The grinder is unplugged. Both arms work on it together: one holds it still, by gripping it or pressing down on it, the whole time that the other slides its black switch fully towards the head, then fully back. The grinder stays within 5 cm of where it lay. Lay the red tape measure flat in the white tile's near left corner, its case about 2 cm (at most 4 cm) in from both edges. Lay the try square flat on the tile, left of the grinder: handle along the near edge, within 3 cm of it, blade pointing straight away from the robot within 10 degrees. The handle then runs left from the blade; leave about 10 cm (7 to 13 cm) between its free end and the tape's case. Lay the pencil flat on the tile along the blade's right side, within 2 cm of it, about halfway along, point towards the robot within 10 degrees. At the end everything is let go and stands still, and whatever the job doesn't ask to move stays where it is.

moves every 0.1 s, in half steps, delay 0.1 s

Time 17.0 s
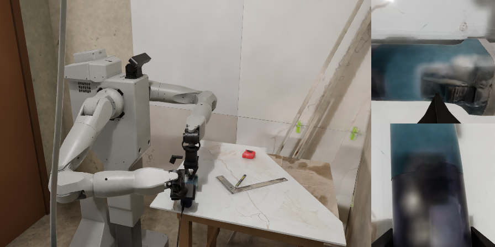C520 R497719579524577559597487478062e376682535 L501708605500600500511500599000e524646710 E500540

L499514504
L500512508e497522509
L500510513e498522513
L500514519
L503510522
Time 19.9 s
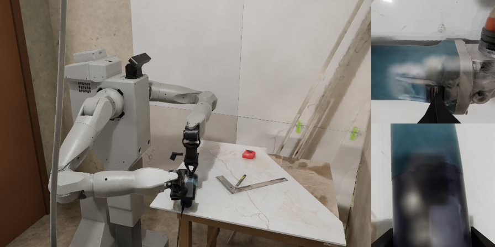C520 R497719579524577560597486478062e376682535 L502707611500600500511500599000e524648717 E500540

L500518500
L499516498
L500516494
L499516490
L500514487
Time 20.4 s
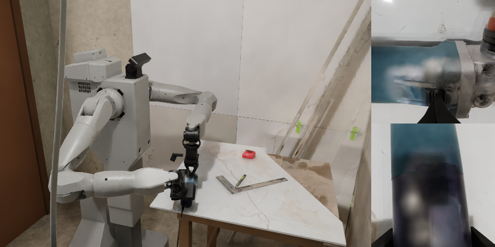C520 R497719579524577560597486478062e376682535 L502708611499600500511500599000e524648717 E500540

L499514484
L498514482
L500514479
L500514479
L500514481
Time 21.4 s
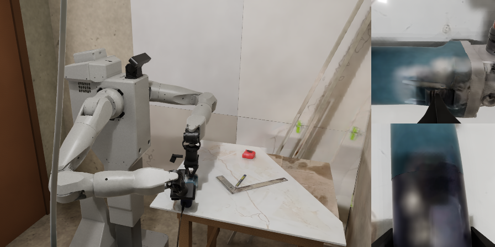C520 R497719579524577559597487478062e376682535 L502708609499600503511497599000e524648713 E500540

L500480494
L501476502
L498474501
L503474501
L501486502e504478501
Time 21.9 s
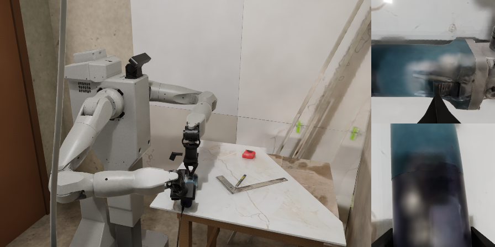C520 R497719579524577559597487478062e376682535 L501705607499600501512499599000e524647713 E500540

L501496502e503482501
L503498501
hold
hold
hold
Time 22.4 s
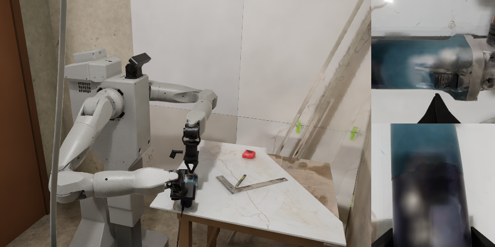C520 R497719579524577559597487478062e376682535 L501702607499600501512499599000e525644713 E500540

hold
R500500500500500500514 L512500513500494500514
R501500502500500500511 L525498526498490501506
R500500500500500500519 L543498543499486503507
R499502503500500500510 L553498555499482503500
R492484488500500500505 L556498558499480503507
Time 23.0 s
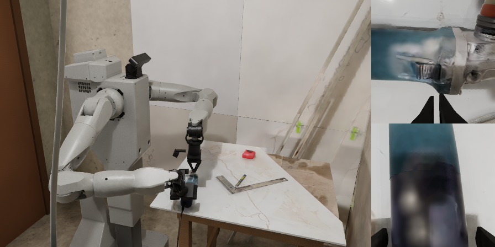C520 R498719578524577559597486478077e376681535 L506703613499600500505500600006e525644720 E500540

R485464473 L553496557499480503506
R481450460 L551496555499482503509
R477448459 L549498556499482503506
R474450462 L551498557497482505508
R472452465 L551498557497480505506
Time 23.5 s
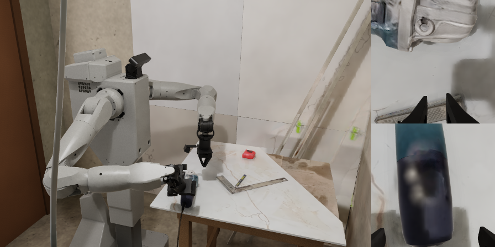C520 R495708570526577559596485477080e373673531 L519702626497600499489501599017e525643735 E500540

R469450468 L551500557499480503508
R467452468 L551500555499482503506
R466454471 L548498554499482504508
R464456471 L551498557499482504506
R465460475 L553498557499480503508
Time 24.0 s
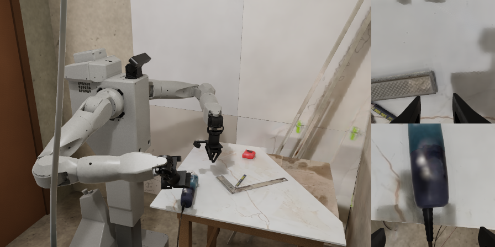C520 R490694561527577558596484477080e367662527 L529701638495600497476502597028e524643748 E500540

R464464478 L554498559499480503506
R476486491 L553498557499480503508
R489506504 L553498557499480503506
R494512508e499488496 L553500557497480503508
R497504505e499484496 L554500559497482505506
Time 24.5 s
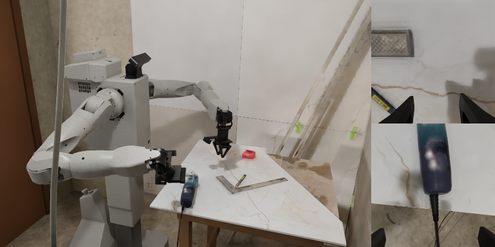C520 R485686556526577558596485478080e363658527 L543700653493600494459503591041e521643761 E500540

R497506503 L554500559499482504508
L551500557499480503506
L551498555499480503508
L551498557499482504506
L554498559499482504508
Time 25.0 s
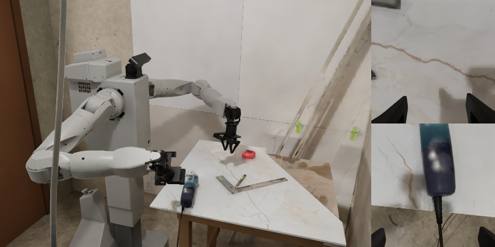C520 R484687557525577559596486478080e363656526 L555700666492599491445503583053e517642771 E500540

L552498559499480503506
L551498557499482503508
Re501486496 L551500557499482503506
Re501484496 L551500557499482503508
L549498558497482505506e490488522
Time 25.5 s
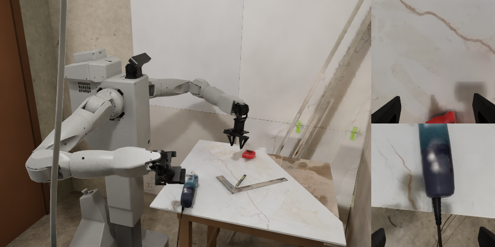C520 R484687557525577559596486478080e363656526 L566699678492599489434503575063e514642776 E500540

L551498557497482505508e491486519
L554496559499480503506
L555492556498480501509
L555490554498482501506
L553492557499482503508
